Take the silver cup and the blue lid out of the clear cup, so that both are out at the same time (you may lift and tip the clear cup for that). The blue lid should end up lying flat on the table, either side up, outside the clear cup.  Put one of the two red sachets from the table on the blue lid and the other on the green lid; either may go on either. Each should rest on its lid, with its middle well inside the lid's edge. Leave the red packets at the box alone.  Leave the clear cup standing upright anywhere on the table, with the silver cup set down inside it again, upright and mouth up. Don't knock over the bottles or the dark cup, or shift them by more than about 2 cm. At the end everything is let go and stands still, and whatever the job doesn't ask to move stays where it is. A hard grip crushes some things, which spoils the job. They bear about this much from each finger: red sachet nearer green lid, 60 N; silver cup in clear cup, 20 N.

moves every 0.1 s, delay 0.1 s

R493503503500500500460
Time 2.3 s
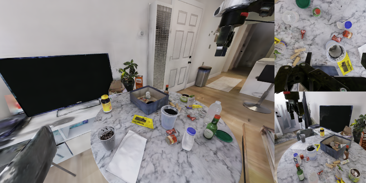C527 R594515356496600493423493436088e668446265

R485507507500500500460
R467517513500503500460
R450525518501505499460
R436536521501511499461
R428543523501515498471
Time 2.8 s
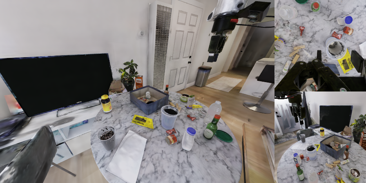C527 R586520359497600495422494438052e663445269

R429550523500518498481
R432555523500520498490
R440562521500521499500
R447566520501520499500
R456572517501518499500
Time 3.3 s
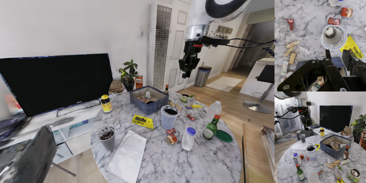C527 R561544366498600498409498459028e645444286

R464575515501516498500
R473579512502513498500
R480582510502510498500
R489578505502507499500
R496573501501505499500
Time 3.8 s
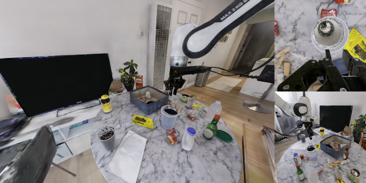C527 R552571369499600499404499473028e632448300

R503555497501503499500
R506539494
R505520496
R503506498
R502499500
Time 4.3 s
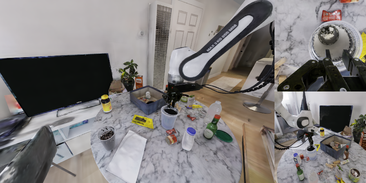C527 R553591368500600498403500476028e624453308

R501496500
R501497500
R501497500
R501497500
R502497499
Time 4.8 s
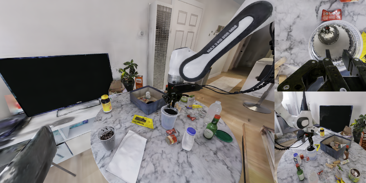C527 R553591368500600499403500476028e624453308

R502497499
R503497499
R502498500
R502498500
hold
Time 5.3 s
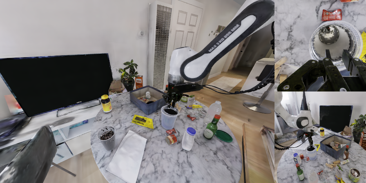C527 R553591368500600500403500476028e624453307

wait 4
R499504500
R499507500
R499508500
R498511500
R498513500
